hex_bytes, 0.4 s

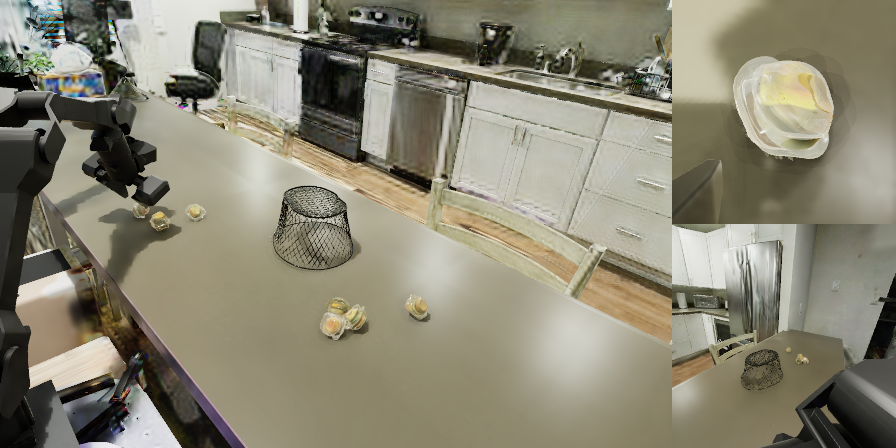R -432 459 884, -4 92 40, 90 20 -38, 55. Camera 517, 2 49 87, 100 -5 0

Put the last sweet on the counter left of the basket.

7539EF564909A7179F361
